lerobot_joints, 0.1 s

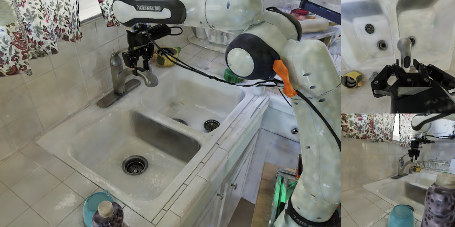R joints -14 32 -9 -68 5 98 -2, 665 -244 193, -3 1 -100, 33 94 0, 55. Camera 194 579 733, 30 -72 -62, -92 -39 0
{"j1.pos": -14.2, "j2.pos": 31.6, "j3.pos": -8.9, "j4.pos": -67.9, "j5.pos": 4.5, "j6.pos": 97.7, "j7.pos": -2.3, "grip.pos": 62}

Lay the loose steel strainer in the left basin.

{"j1.pos": -15.2, "j2.pos": 30.2, "j3.pos": -9.6, "j4.pos": -64.3, "j5.pos": 4.2, "j6.pos": 92.8, "j7.pos": -1.0, "grip.pos": 60}
